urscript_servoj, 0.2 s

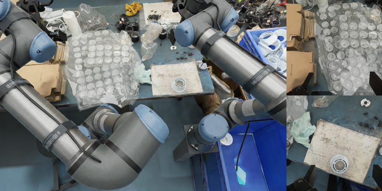R joints -59 -73 -108 -79 88 11, 424 -214 330, 17 6 -98, 33 -94 0, 88. L joints -44 -53 -110 -85 70 41, 373 363 430, 49 0 -87, 0 -100 0, 88. Camera -194 24 961, 46 -3 -89, -9 -100 -1
servoj([-1.0303, -1.2666, -1.8884, -1.3753, 1.5419, 0.1857]) # right
rq_move(0) # right
servoj([-0.7765, -0.9244, -1.9227, -1.4871, 1.2135, 0.7071]) # left
rq_move(0) # left

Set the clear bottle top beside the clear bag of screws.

servoj([-1.0120, -1.3696, -1.8717, -1.2964, 1.5399, 0.2045]) # right
